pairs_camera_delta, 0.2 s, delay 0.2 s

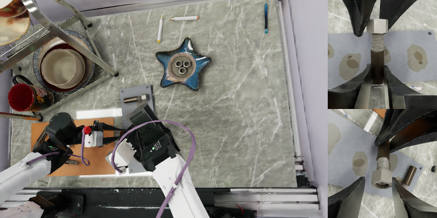R -92 77 629, -60 14 79, -58 -76 -30, 46. L -144 87 660, 99 -3 14, 5 99 -15, 21. Camera 707, -14 -10 -98

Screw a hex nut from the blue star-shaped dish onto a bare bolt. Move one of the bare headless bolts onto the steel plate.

R: position x=-4 y=+2 z=-11 rotation rx=+2.0 ry=-1.1 rz=-2.3 grip=-1 | L: grip=-21
